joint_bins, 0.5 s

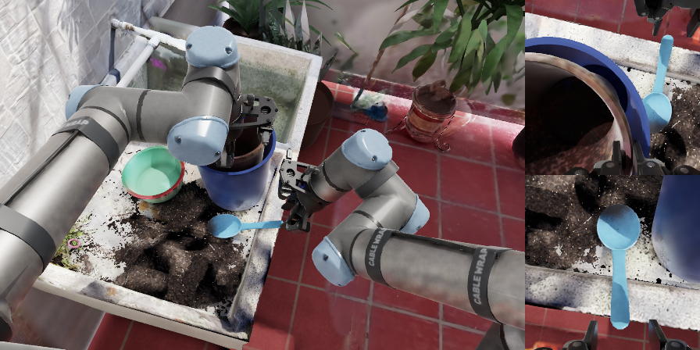R joints -51 -96 -132 -22 105 -39, 422 -43 100, 10 41 -91, 98 -18 2, 48. L joints -101 -93 -102 -68 91 84, 497 79 237, 11 -1 -99, -99 9 -11, 13. Camera 1 42 884, 57 -4 -82, -7 -100 0

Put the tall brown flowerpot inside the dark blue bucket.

128 128 128 128 128 128 140 128 126 123 135 128 128 0
